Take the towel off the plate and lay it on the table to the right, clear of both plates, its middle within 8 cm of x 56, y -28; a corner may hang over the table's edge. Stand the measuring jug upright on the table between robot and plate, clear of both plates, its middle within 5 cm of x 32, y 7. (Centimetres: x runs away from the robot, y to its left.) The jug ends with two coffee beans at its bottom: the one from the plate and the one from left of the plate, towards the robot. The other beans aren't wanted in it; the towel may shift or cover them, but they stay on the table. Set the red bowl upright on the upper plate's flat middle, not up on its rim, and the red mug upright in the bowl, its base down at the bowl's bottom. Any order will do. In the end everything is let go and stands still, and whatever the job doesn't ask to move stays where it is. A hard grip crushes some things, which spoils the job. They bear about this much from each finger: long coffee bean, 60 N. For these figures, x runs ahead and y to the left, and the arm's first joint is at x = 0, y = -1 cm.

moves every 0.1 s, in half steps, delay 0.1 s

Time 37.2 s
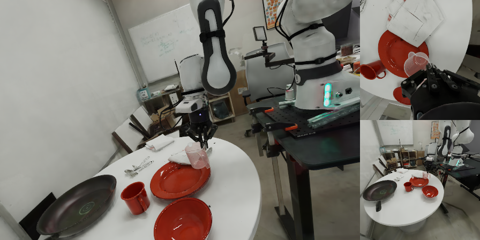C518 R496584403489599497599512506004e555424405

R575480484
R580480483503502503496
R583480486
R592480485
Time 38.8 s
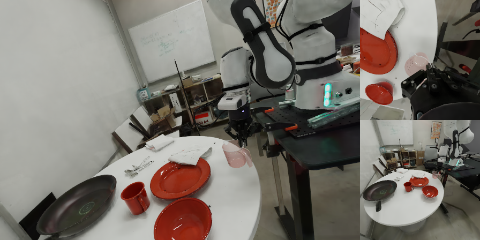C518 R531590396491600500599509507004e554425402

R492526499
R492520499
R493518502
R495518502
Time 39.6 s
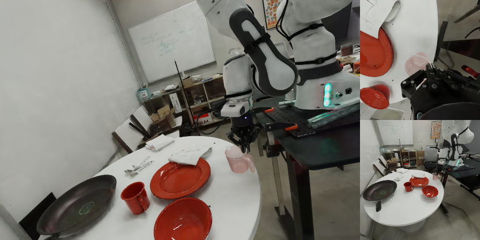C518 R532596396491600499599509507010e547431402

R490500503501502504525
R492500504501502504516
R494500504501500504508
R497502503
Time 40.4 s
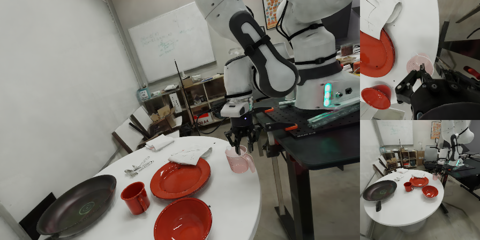C518 R531596396489599500599511506040e546433402

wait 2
R502472501
R506446502
R504406508500502500500
R506372515499504497500
R486386533499512496506
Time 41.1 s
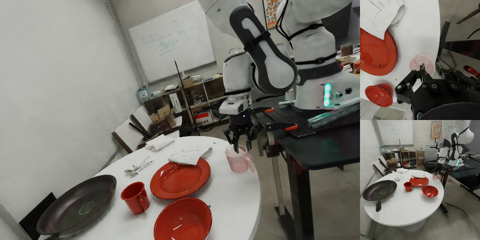C518 R530592396488599500599512506040e551428402

R468410550500518494506
R455444563498524493505
R448472565499526491500
R440490564497526490500
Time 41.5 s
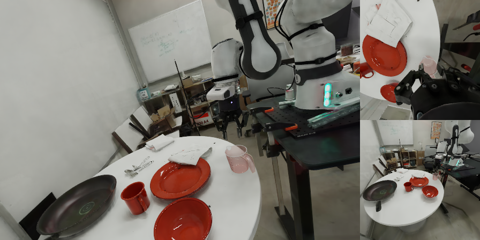C518 R525581402488599501599512500046e565417404

R432500561497526490500
R451502538496518492500
R450506535496518492505
R449510537497520490505
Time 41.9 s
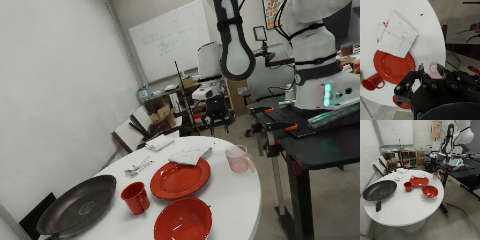C518 R514579413490599502599510488047e565417407

R437512546497524490500
R450510534496518492500
R446510532496518492500
R444512533495520490500
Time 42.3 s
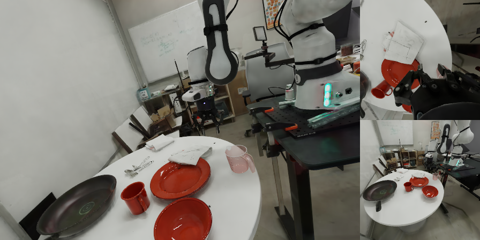C518 R507579420491600502597509480052e563418409

R434510543495524490500
R449510531494520492500
R446510534494520492500
R443512535494522492500
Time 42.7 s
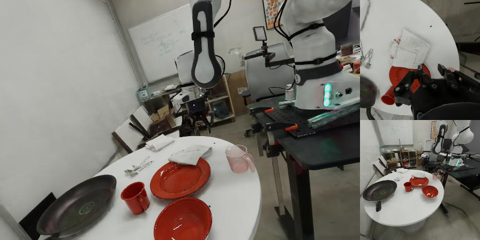C518 R498580428493600502595507470052e559421411

R433510540495524490500
R446510528494518492500
R443514529494520492507
R441518530494524492507
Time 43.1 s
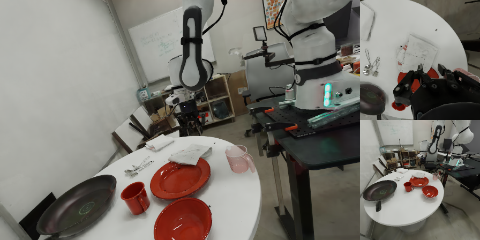C518 R489580436495600502592505461053e555425413

R438520533494526492505
R445518525494522492500
R457528515494516492500
R467536503494512494500
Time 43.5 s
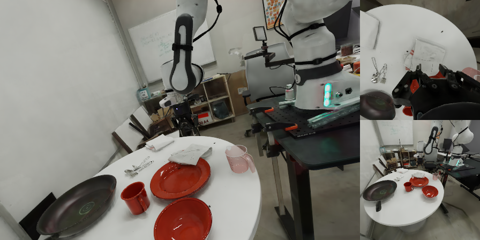C518 R482582443497600503588504452059e550429414

R476540496494508494500
R480538491493508495500
R481532487493506495500
R482526485493506495500
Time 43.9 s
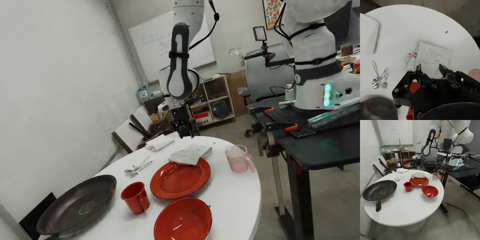C518 R479587446499600503587503450059e546434416

R482520483492506497500
R483518481492506497500
R486518480492506497500
R486516478492506497500
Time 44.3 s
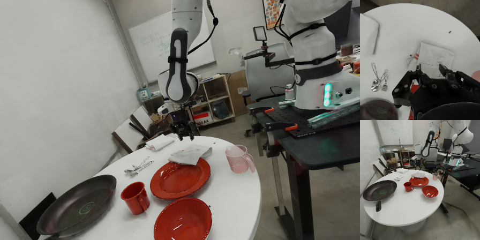C518 R477590447499600504586503450059e544437416

R489512477492506497500
R490508475492506497500
R492504474492506497500
R492502474490504499500
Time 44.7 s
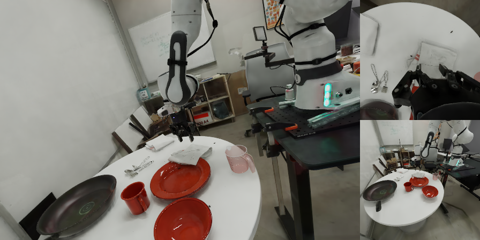C518 R477592448499600504586503449059e543438417

R495500473490504499500
R495500473491504497500
R497500478492502497500
R496498486
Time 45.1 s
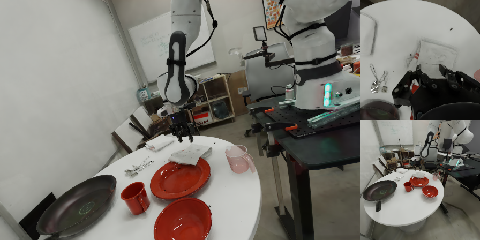C518 R476592447500600502585501448059e543438417

R498500493
hold
hold
hold
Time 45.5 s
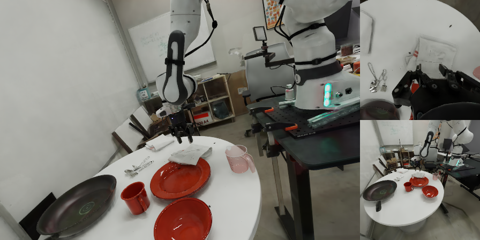C518 R475592444500600500585500447059e543438417

hold
hold
hold
hold
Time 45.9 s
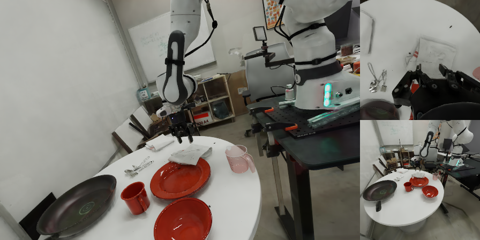C518 R476592445501600500585499448059e542439417

R501516498
R500530500
R500546500
R497556503
R494552504
R494544506
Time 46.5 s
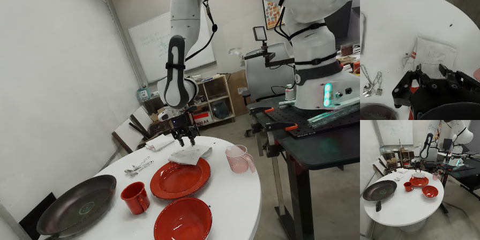C518 R477597444502600499585497448059e541442418

R492530506504500506500
R492520506504500506500
R490512505504500506500
R492508506502500505500
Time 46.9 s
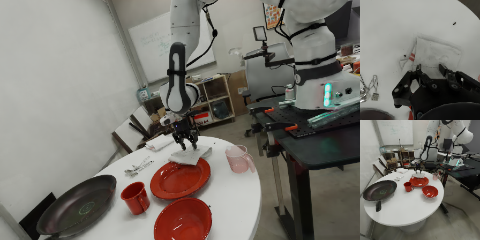C518 R478602444503600499585497448059e538445419

R492506506502500505500
R492506506502500505500
R492506506502500505460
R492506506502500505460
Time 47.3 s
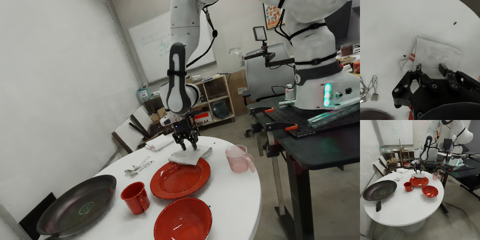C518 R478603444503600499585497448057e538446419

R492506504502502505460
R495506502503502503460
R497508501503500503463
R500508500502500501472
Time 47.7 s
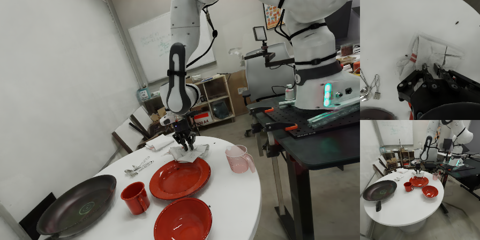C518 R477602444501600499585499448028e538446419

R503510499502500501477
R504508499500500500478
R504508499501500498478
R505506498
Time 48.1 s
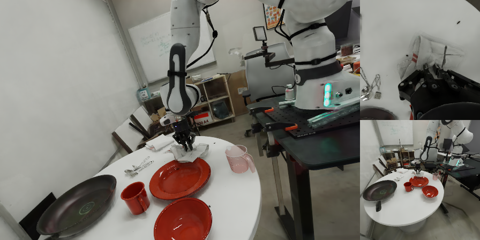C518 R476603445500600500585500448021e538446419

R505506498
R505506498
R504506499
R506490500
R506474500
R507470511
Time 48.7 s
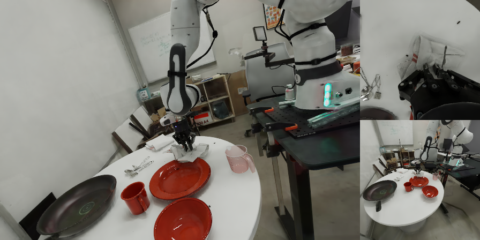C518 R476603445500600500585500448021e538446419

R509466518
R511464523
R512464525
R515464529
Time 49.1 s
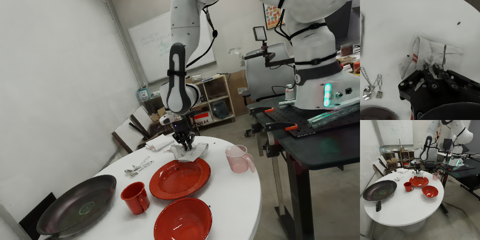C518 R476602446499600500585501447020e538446420

R516464527
R518464527499498496481
R518466521499498496483
R514466513499498496485
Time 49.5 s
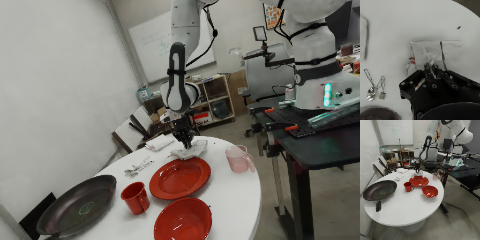C518 R476601449499600501584501446014e539445421

R513466506499496496485
R511466504499496496486
R511466504
R511466504
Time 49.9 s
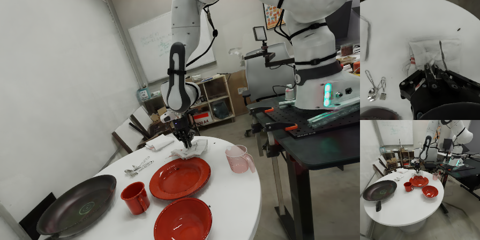C518 R476601450499600501584502446014e539445421

R514468503
R513474500
R511484498
R508496496
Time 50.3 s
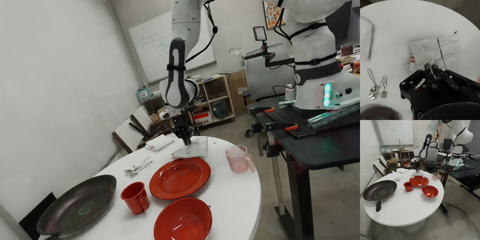C518 R477597451500600500585500448013e541442421

R503504497
R501508498
R496506499
R494506500
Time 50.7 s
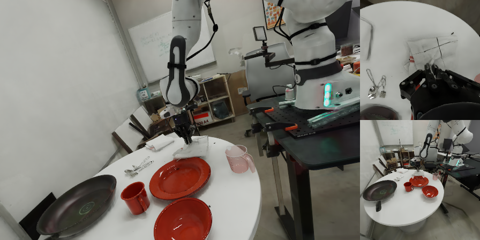C518 R478596450501600500585499448013e542441421

R494506500
R493506502
R493504502
R493504502
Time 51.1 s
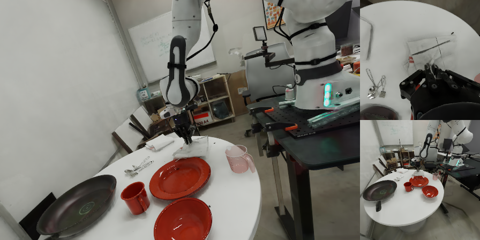C518 R478596450501600500585499448013e542441421

R495504502
R495506502
R495508526
R496510549
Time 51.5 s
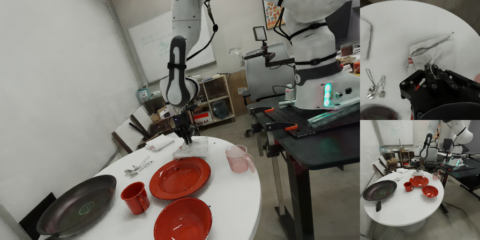C518 R478596450501600500585499448013e541441421

R497512575
R501514594
R502512587
R503514588
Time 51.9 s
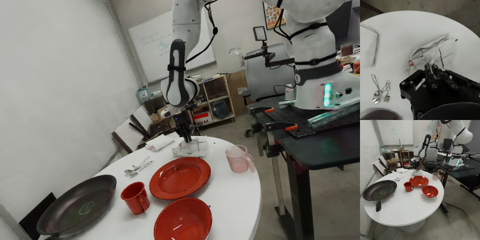C518 R478598460500600502585501447013e541443425

R502512581
R499512571
R498514561
R498516548
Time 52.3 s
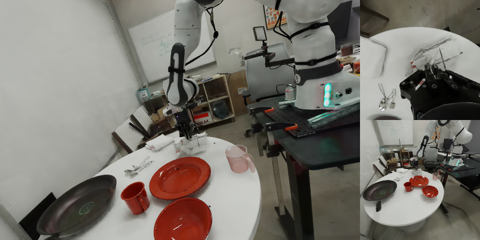C518 R479599472500600502584501446012e541446431

R498516537
R497514527
R497512520
R499512516
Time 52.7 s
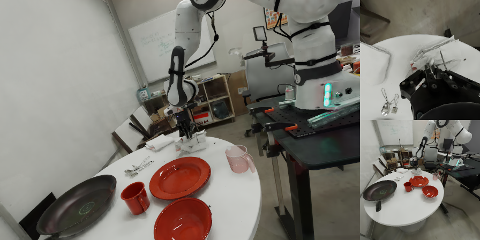C518 R479601479501600502585501447012e541449434

R499512516
R499512516
R500514519
R500514517
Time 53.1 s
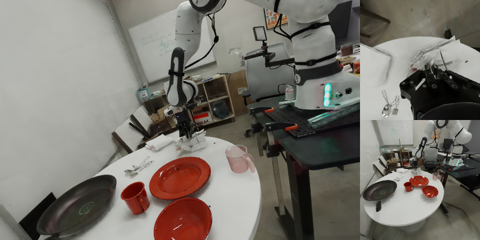C518 R479602481501600502585501447012e541451436

R500512513496498501532
R501512511496498501533
R502512507496498501532
R501510504496498501523
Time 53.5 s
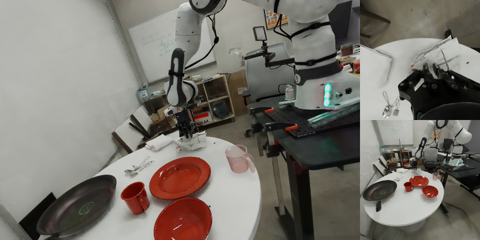C518 R479602482501600502584501447022e541451436

R499508502496498501514
R499508502496498501505
R499506502
R499506502
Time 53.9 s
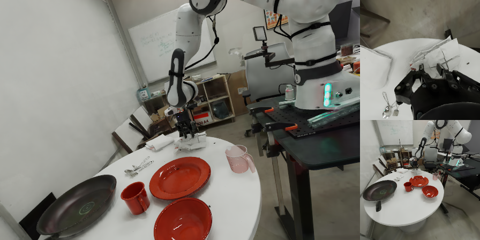C518 R479603482501600501585500447045e541452437

R500504500
R500504500
hold
hold
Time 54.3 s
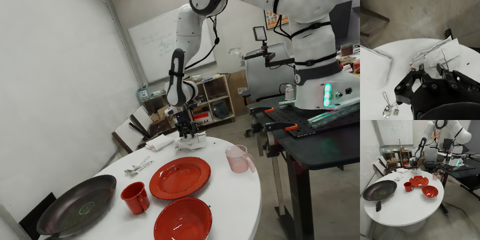C518 R479603483500600500585500447045e541452439

hold
hold
hold
hold
hold
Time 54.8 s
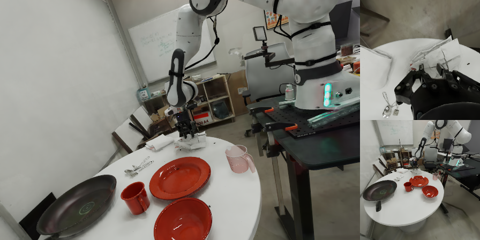C518 R479603483500600500585500447045e541452439

hold
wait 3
R501474498500506500500
R503446499500514500500
R496410482498528499500
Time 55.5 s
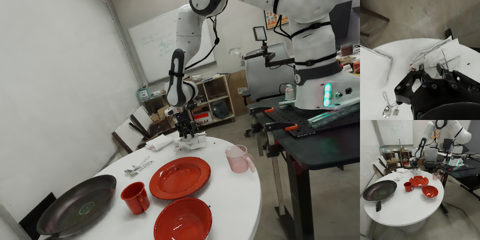C518 R479603483500600500585500447045e541452438

R492374463497540497500
R487384434497542497500
R485404408496540499500
R489436390496538499500
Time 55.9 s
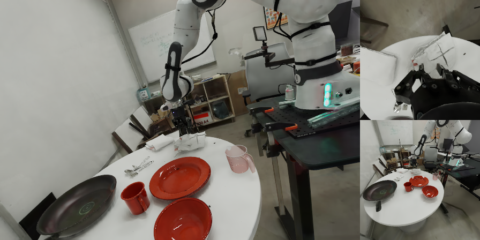C518 R475594479501600499576499435045e542447435

R502458414496530499500
R503472418496528499500
R500474422498530499500
R493472415497534501500
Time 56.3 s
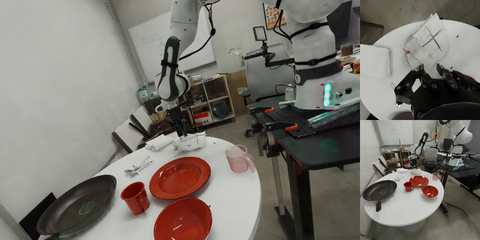C518 R472592466502600498568497427045e542444427

R494470432497528501500
R491470427499526502500
R490470425499528502500
R487472415499532502500
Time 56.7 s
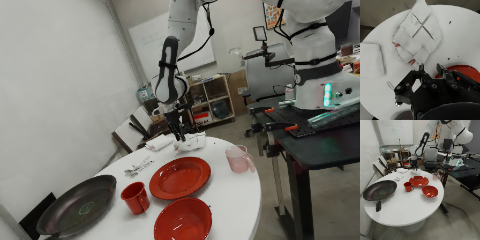C518 R469592455503600497560496420045e540444422

R492472432499526502500
R489474428499528502500
R488476426499530502500
R484478418499532502500
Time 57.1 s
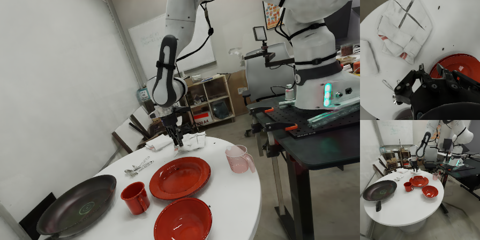C518 R466593443503600496551495414045e539444417

R491478435499526502500
R487488434499528502500
R487500434497534501500
R483508433497536501500
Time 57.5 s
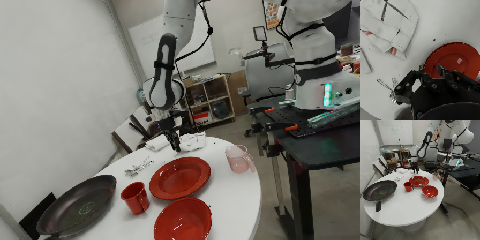C518 R464593432503600495541494409045e538444411

R482506447499530502500
R481516464499526504500
R482520479501524504500
R484524490501524504500
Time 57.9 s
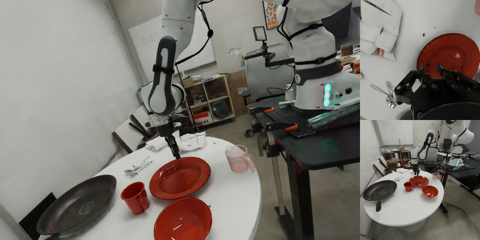C518 R463596423504600494532493405045e537446407

R486522493501522504500
R484518492501518504500
R484510492498516506500
R482504492498516506500
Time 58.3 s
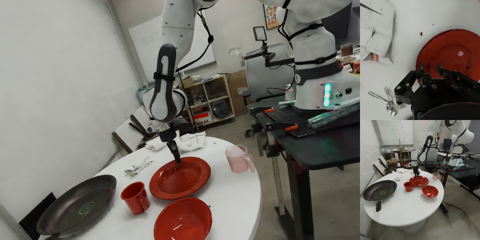C518 R463602422504600494524493403045e534450406

R482502492498516506500
R484504492500514506500
R488508492500514506500
R491508495501512504500
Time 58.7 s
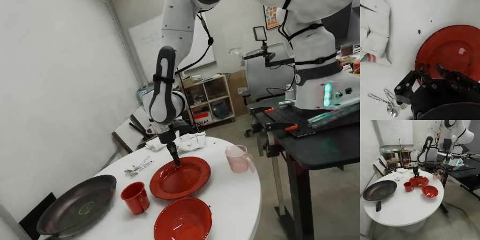C518 R462604421504600493521493403045e534452406

R492508497501510504500
R494506498501510504500
R494506500501508504500
R496506501501508504500
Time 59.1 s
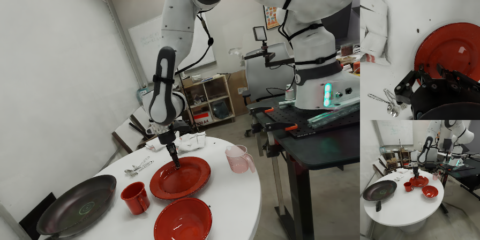C518 R461604420503600493520493402045e533452406

R496506501501508504500
R496506501501508504500
R496506501501508504500
R496506501501508504500
R496506501501508504500
R496506501501508504500
R496506501501508504500
R496506501501508504500
R491504497501498504485
R487500494501486504485
R484498490501476504488
R486494493499444508500
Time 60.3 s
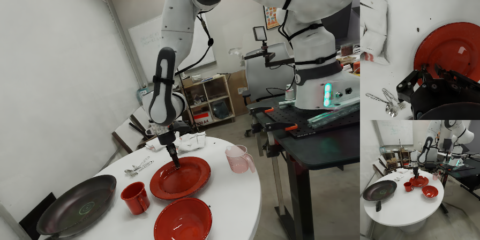C518 R461604420503600493523493403031e533453406

R488492498499414510500
R490492503496392511500
R489486507496384511500
R489482509495380513500
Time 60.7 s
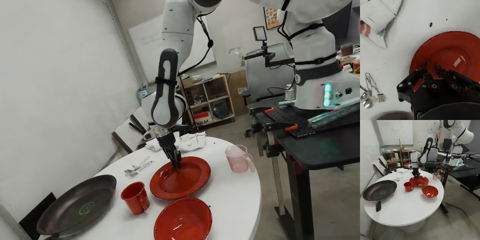C518 R461606418504600494562493422029e533454409

R487480508495378515500
R488480504495376515500
R489480502495374515500
R489480501496412511500
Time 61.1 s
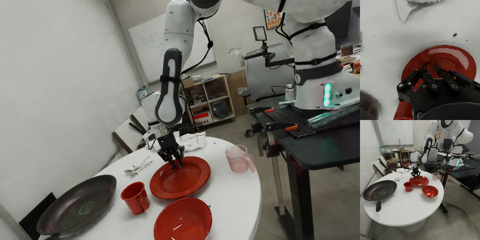C518 R460606419504600494596494474029e534454417

R488480498497450509500
R489480496499478508500
R489480494500490506500
R489480494500494506500
